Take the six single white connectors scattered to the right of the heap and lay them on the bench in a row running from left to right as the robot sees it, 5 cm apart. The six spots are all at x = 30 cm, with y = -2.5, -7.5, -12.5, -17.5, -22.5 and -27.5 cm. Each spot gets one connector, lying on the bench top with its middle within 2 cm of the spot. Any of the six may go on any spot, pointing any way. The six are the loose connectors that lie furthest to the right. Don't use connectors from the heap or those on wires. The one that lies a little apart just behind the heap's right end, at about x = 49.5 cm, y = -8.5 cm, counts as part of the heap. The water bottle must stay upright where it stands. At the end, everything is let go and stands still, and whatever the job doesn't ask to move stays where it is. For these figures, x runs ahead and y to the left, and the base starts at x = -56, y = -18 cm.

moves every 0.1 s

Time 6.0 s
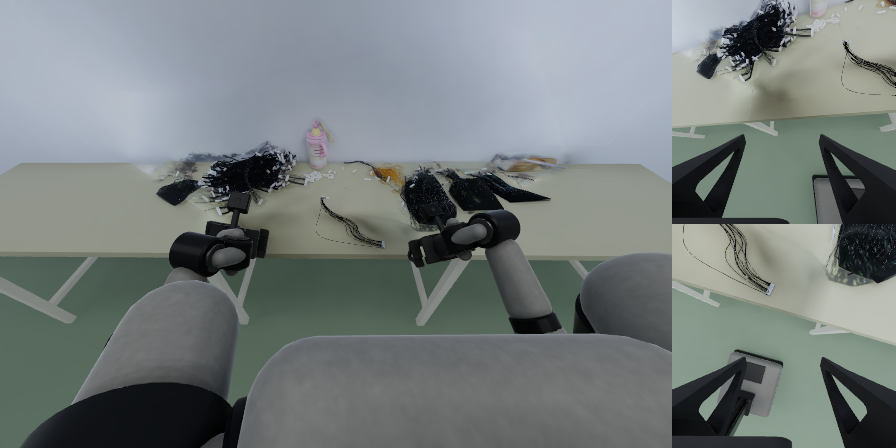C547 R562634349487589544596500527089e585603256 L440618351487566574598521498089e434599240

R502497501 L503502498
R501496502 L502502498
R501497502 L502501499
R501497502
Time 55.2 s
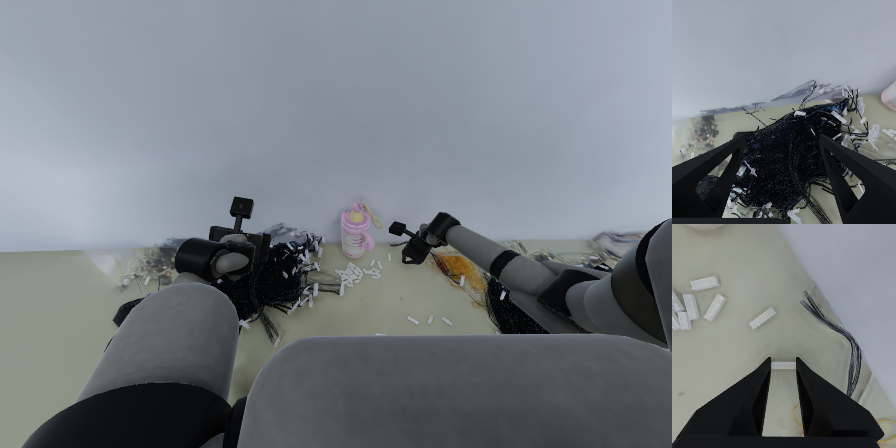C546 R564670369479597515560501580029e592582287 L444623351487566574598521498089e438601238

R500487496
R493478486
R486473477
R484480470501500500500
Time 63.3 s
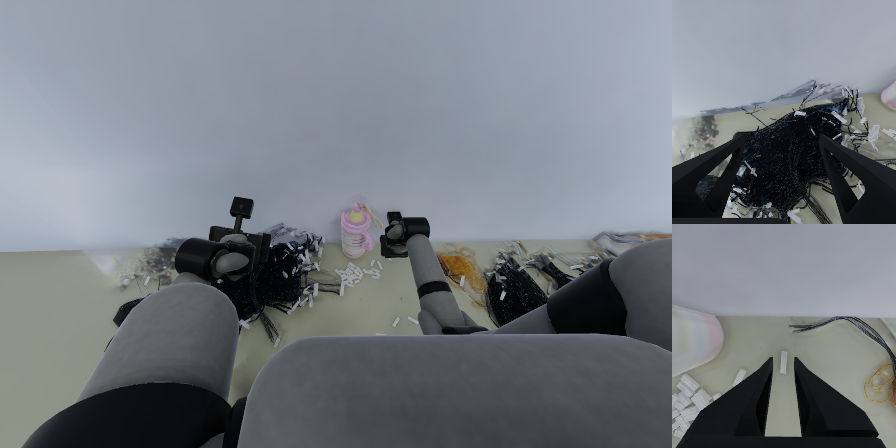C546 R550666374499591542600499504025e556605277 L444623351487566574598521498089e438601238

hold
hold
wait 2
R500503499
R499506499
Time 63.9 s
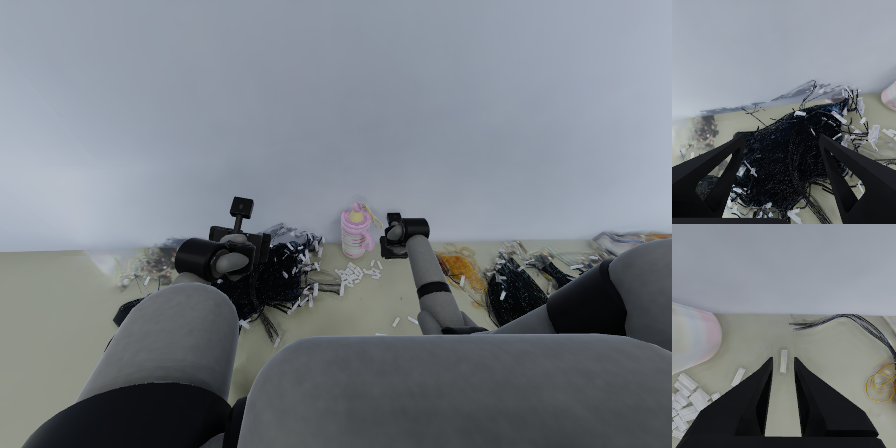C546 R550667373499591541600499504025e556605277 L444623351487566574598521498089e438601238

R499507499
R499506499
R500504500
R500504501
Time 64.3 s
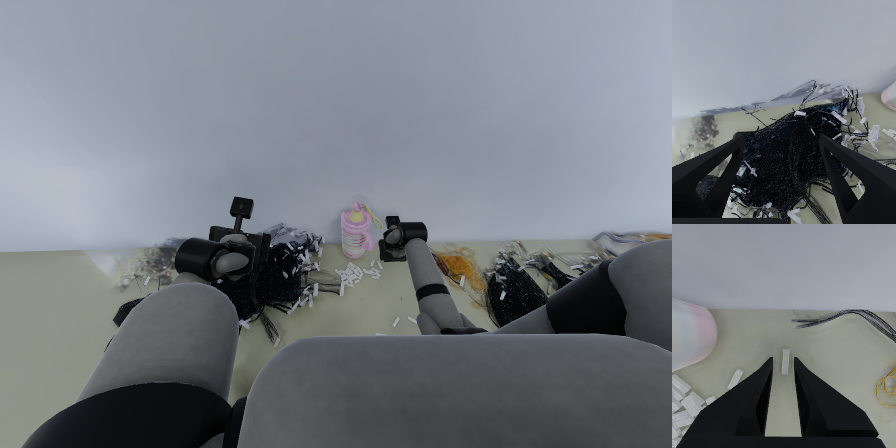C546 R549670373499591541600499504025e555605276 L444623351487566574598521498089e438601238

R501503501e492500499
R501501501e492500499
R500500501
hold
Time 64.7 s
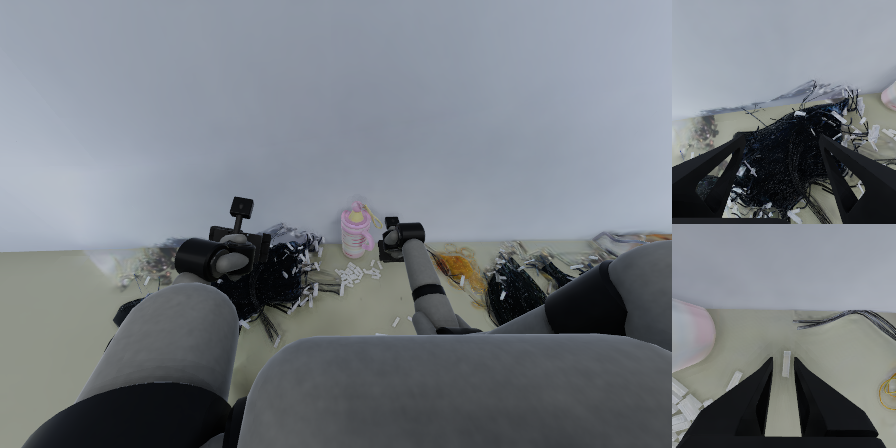C546 R549670373499591541600499505025e553605276 L444623351487566574598521498089e438601238

R501500501501500501482
R501500500501500500482
R502500500500501500493
hold
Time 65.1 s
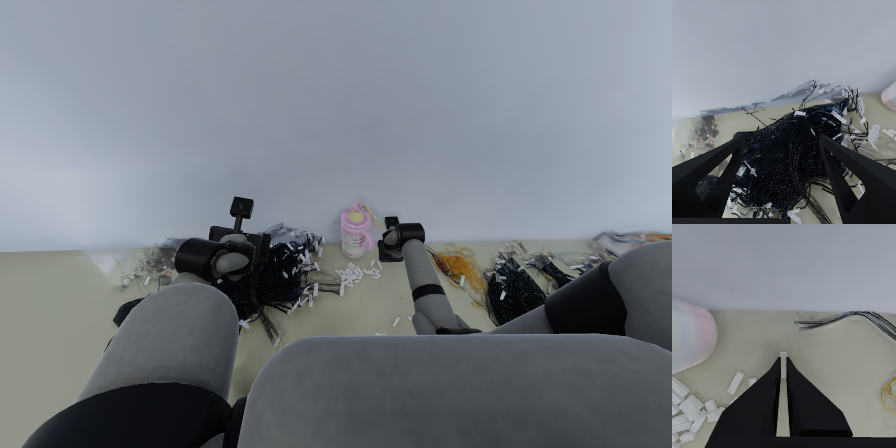C546 R549670373498591542600500504006e553605276 L444623351487566574598521498089e438601238

hold
hold
R501500500500500500507
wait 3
R500492499
R500485499499500500500
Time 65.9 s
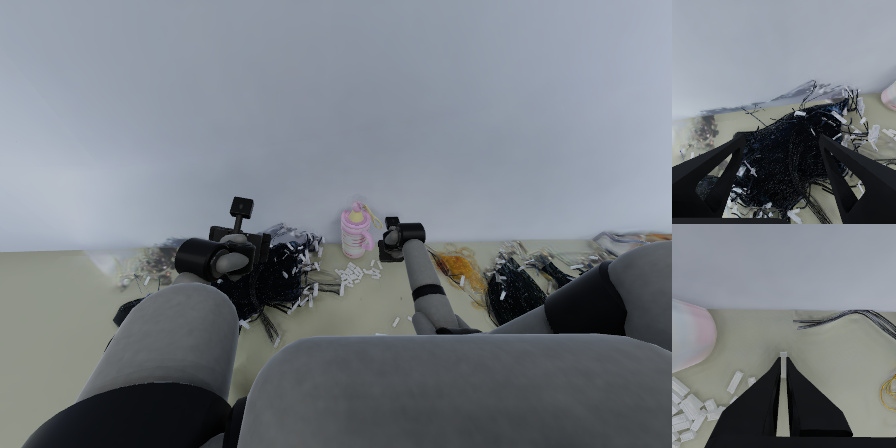C546 R549670373498591541600500504006e553605276 L444623351487566574598521498089e438601238

R497473492498500500500
R493464488
R488466482500497500500
R488477473498495500500
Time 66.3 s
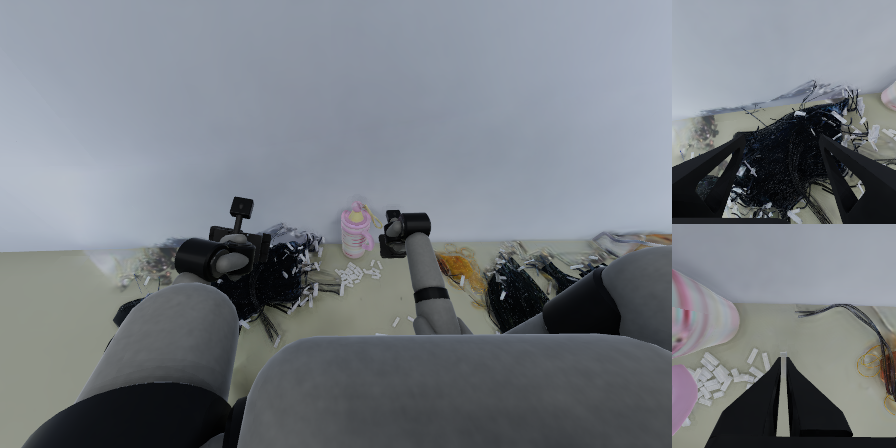C546 R547658367498592539600499506006e554607272 L444623351487566574598521498089e438601238

R489485467498491500500
R488487466498487500500
R486490465498484500500
R487492465498483500500
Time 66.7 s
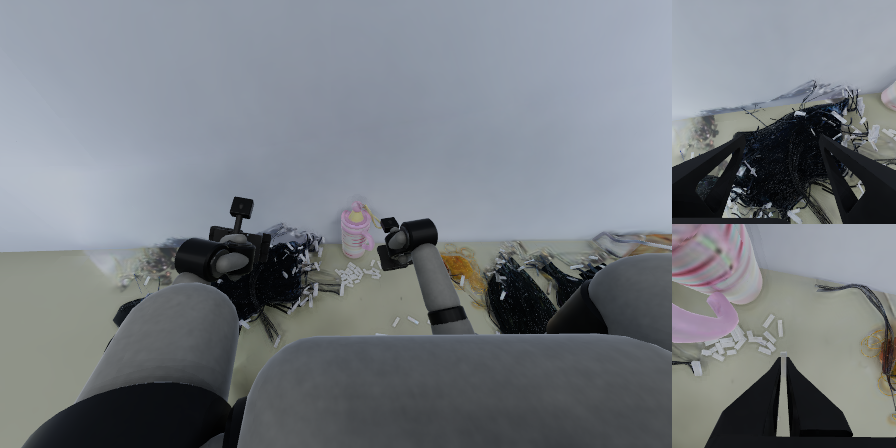C546 R542654353492593535597500523006e563610263 L444623351487566574598521498089e438601238

R487495464498482500500
R491496465499481498500
R489497465499481499500
R487499464499480500500
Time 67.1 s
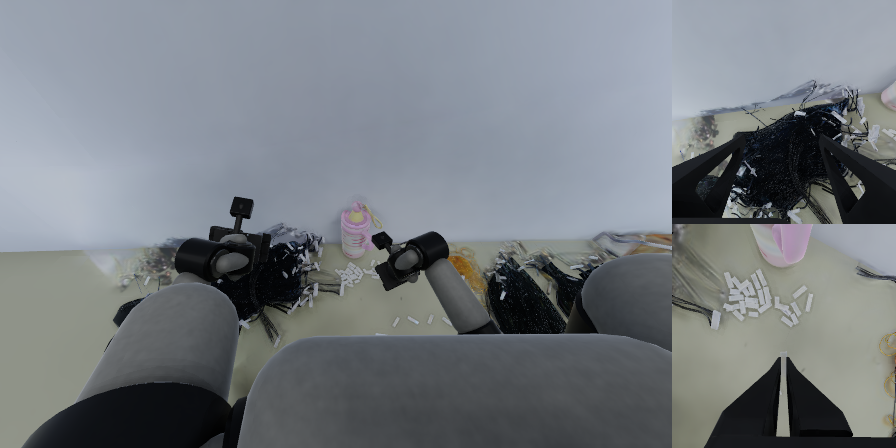C546 R539654339485594530588499547006e579607258 L444623351487566574598521498089e438601238

R487502464500480500500
R487505464500480500500
R488509467500480501500
R489510471500482501500
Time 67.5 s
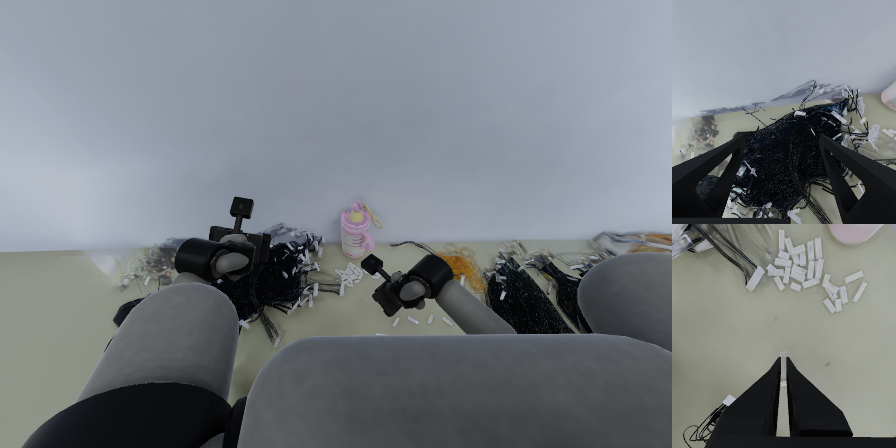C546 R534658326478594525574500567006e592602254 L444623351487566574598521498089e438601238

R495505482500488500500
R495506488500489500500e519480512
R496508493501489500500e518478516
R501511492500490499500
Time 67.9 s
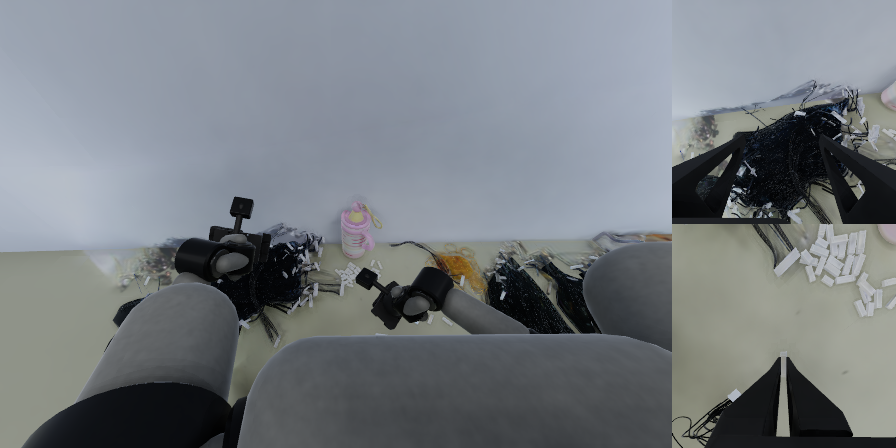C546 R532663319473594520561501579006e601594258 L444623351487566574598521498089e438601238

R500507494500493499500
R498505496500492500500
R498504498500491500500
R500505498500491499500
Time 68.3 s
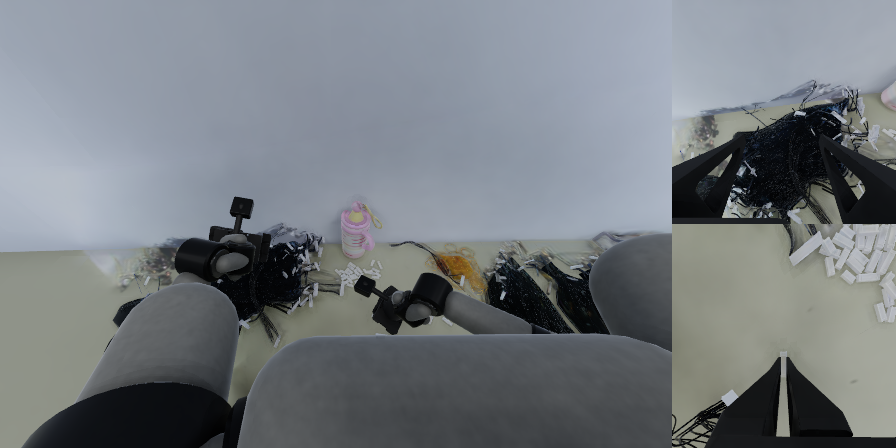C546 R531666317471594517553501585006e603591261 L444623351487566574598521498089e438601238

R499503499501492500500
R499503498500490500500
R500504499500487500500
R501502501500492500500
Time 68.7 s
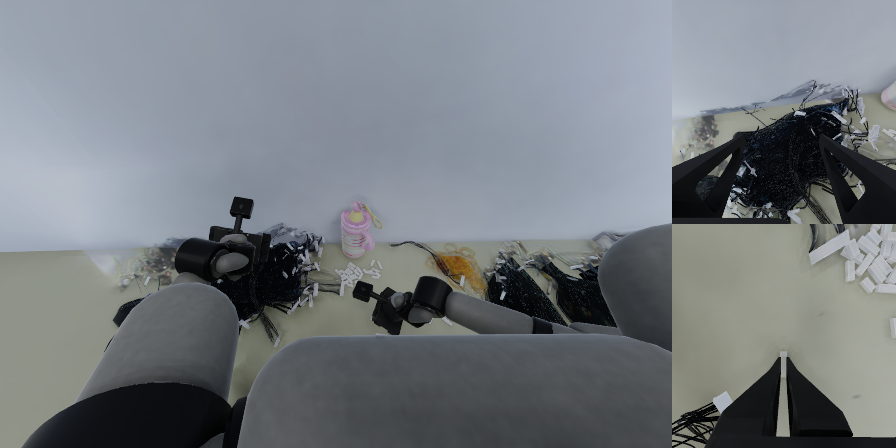C546 R531669317468594513540501591006e605586265 L444623351487566574598521498089e438601238

R501499502
R499499499500499499517
R499499498500499500517
R499499498500499500510
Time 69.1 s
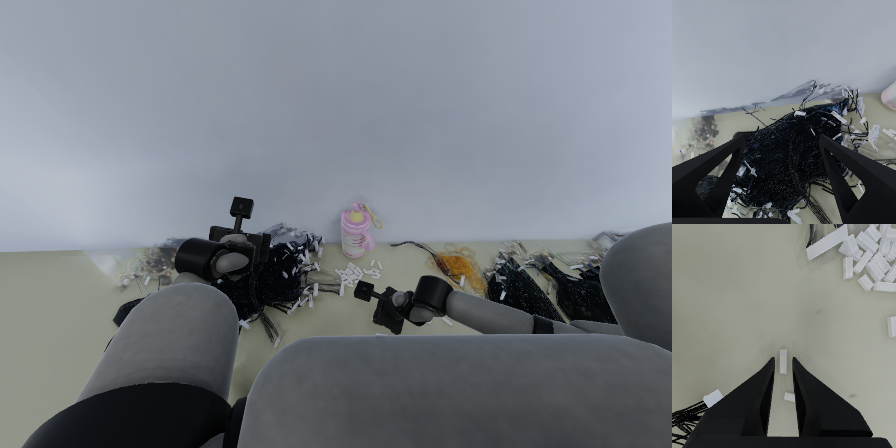C546 R532669318469594513540500592021e605586266 L444623351487566574598521498089e438601238

R498498498
R497498498
R498498498
R499498499
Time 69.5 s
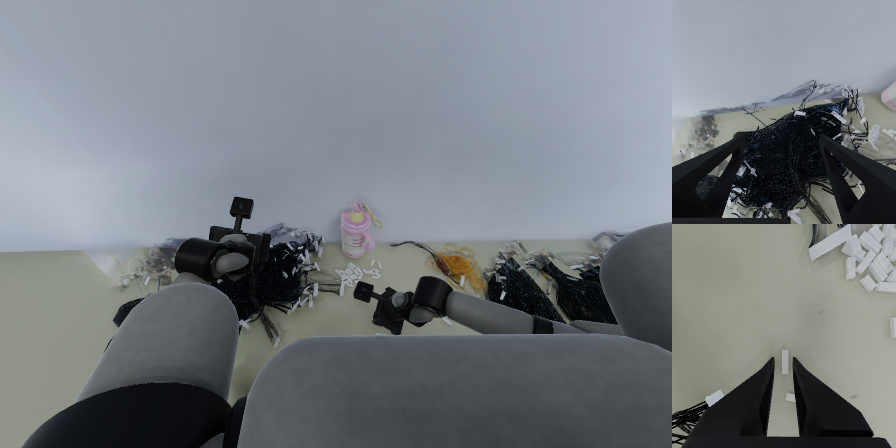C546 R532669317469594513539500592022e605585266 L444623351487566574598521498089e438601238

hold
hold
R499498500
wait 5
R499492500
R500486500
R501478508500499501511
R504474516500498502511
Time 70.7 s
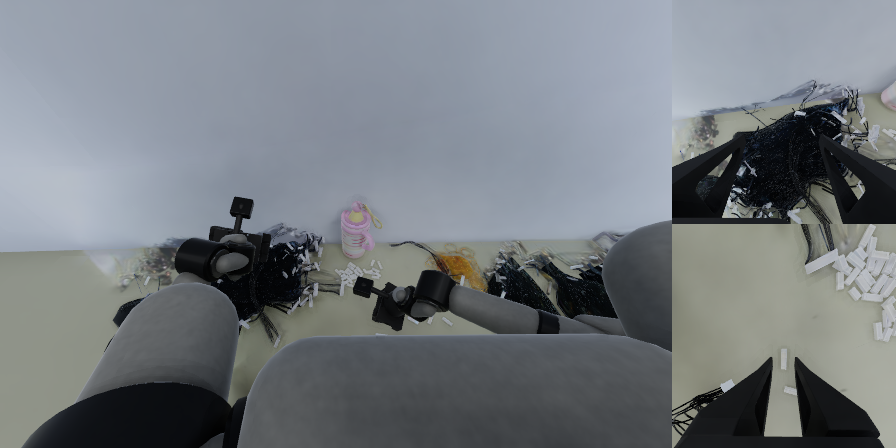C546 R531664318468594513538500593026e606584266 L444623351487566574598521498089e438601238

R507479528502496504506
R509485536503494506500
R510494528502496504500
R512498529502495504500
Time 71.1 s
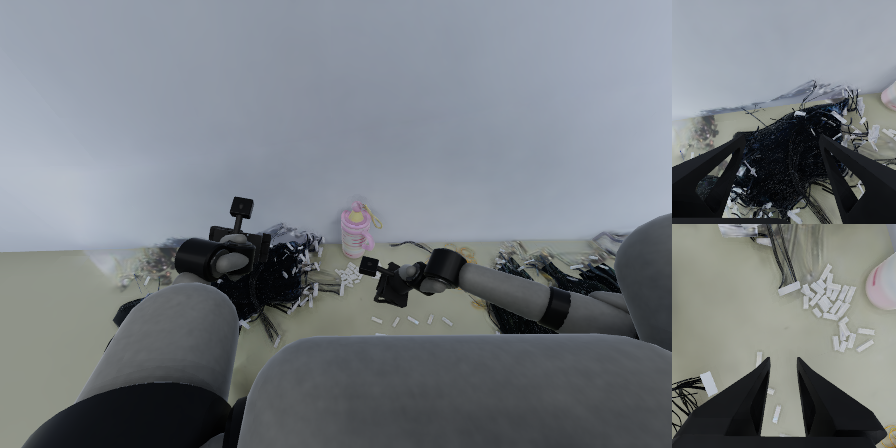C546 R532657330458590512529501596032e609577271 L444623351487566574598521498089e438601238

R508498534502492507500
R511500531502495504500
R509499533503495505500
R503500533502492509500
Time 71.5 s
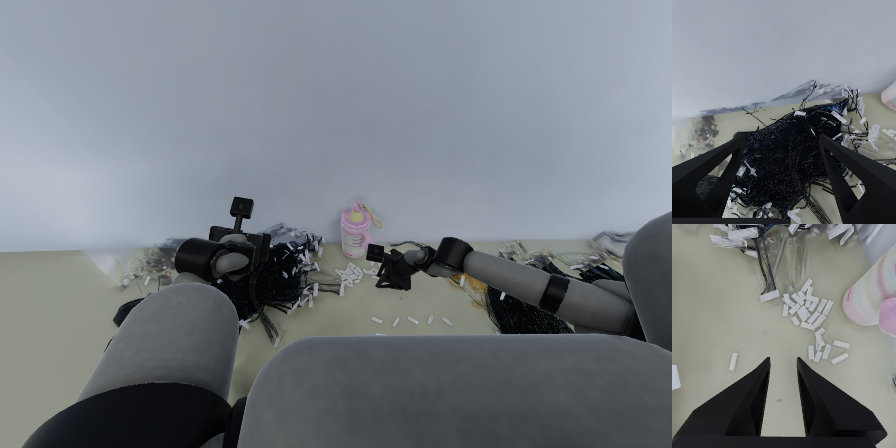C546 R534657342448585508519502598032e608576275 L444623351487566574598521498089e438601238

R508502530502494506500
R508502531502494506500
R503503530501493508500
R505505529501495506500
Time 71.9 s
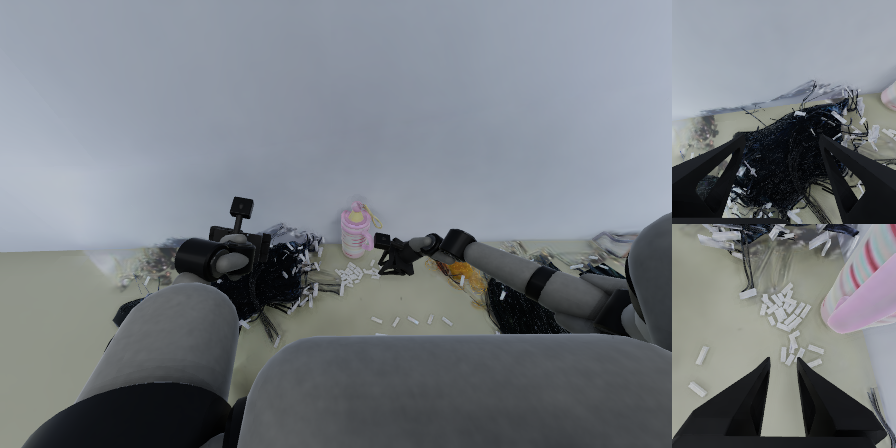C546 R537659353440580504509501600032e603579279 L444623351487566574598521498089e438601238

R503505523501494506500
R501505518500494506500
R502505515500496505500
R500504512501497504500
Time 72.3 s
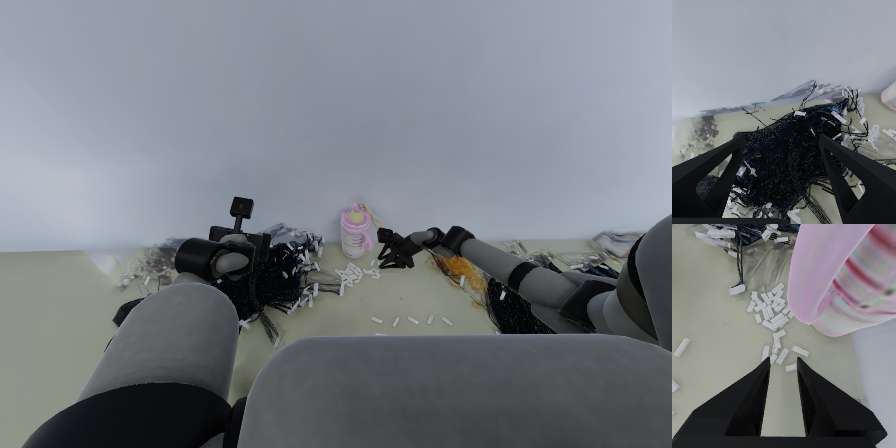C546 R538662359435576500501501600032e597582283 L444623351487566574598521498089e438601238

R500502508500499503500
R501503505500499503500
R502504505500498503500
R502506505500498503500
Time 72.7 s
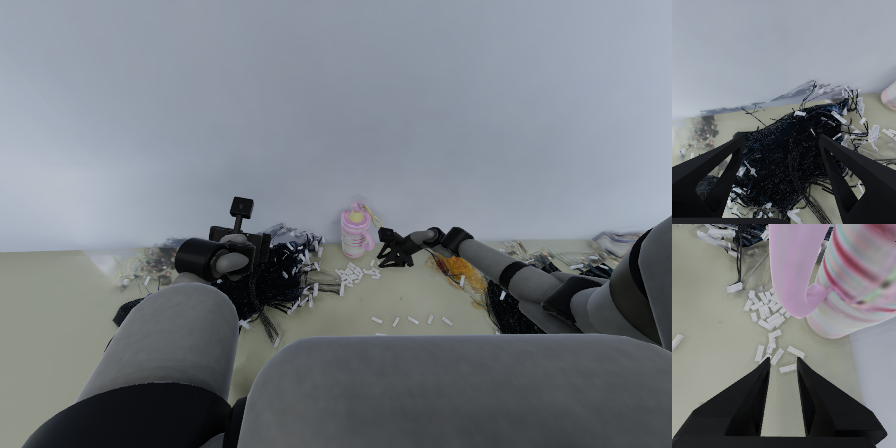C546 R538663361432573497497501600032e593584285 L444623351487566574598521498089e438601238

R500505505500497503500
R500503504
R500503503
R501501502
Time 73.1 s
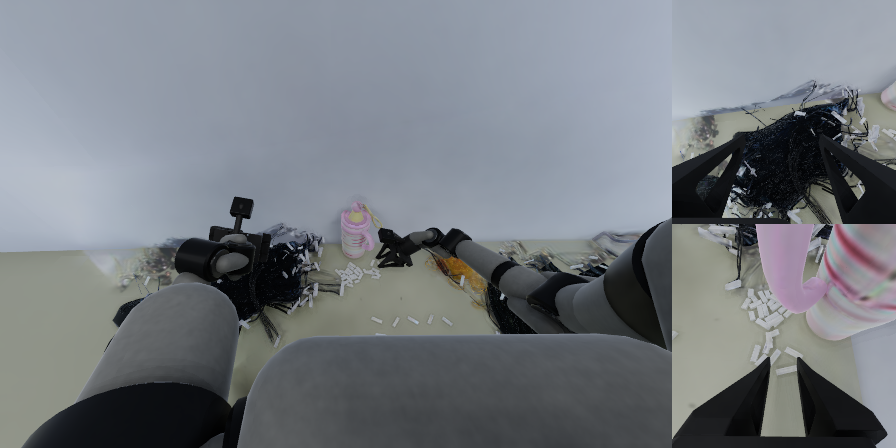C546 R538665362430571495494501600032e589585288 L444623351487566574598521498089e438601238

R502501501
R502500501
R502500501
R502500501
R502500502
R502500501
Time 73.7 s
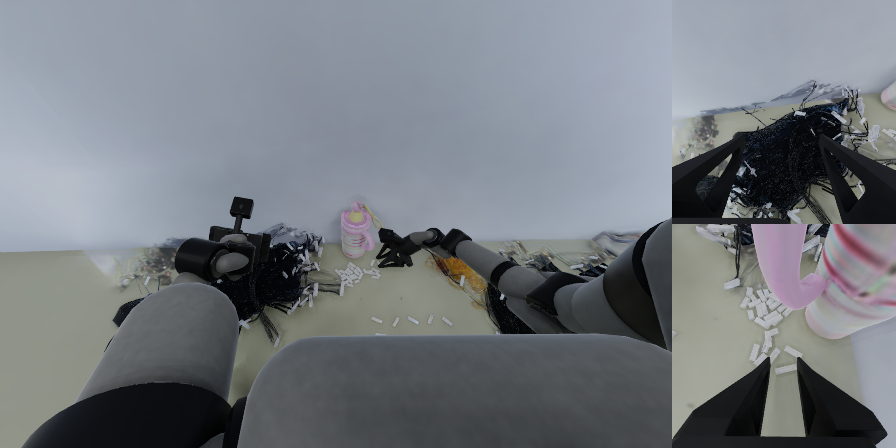C546 R538666363430571495495501600032e589585288 L444623351487566574598521498089e438601238

hold
hold
hold
R501505501500501500477
R501511502500500500477
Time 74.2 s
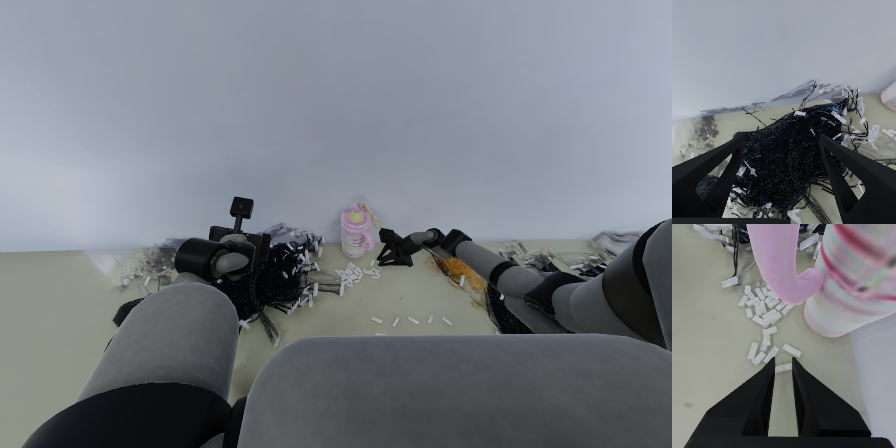C546 R539667363430571496495501600012e588585288 L444623351487566574598521498089e438601238

R500511500500500500489
R496505499
R497503500
R499503500
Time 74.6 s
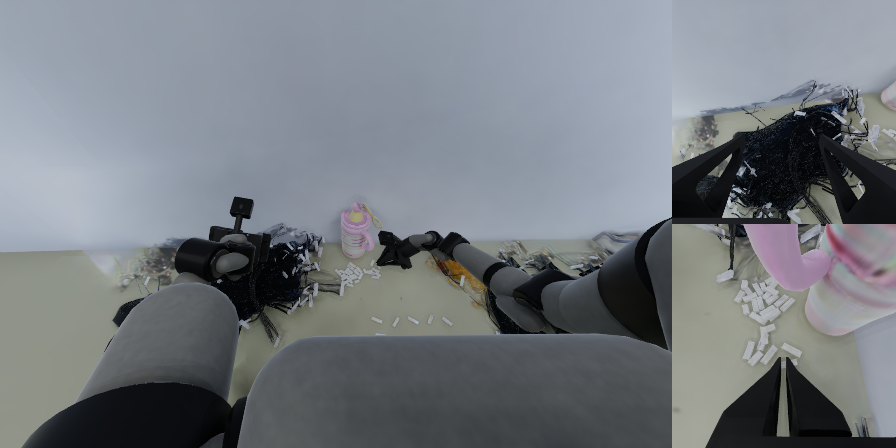C546 R538669363430571496495500600006e585586290 L444623351487566574598521498089e438601238

R501503499
R501503498
R504503499
R506503499
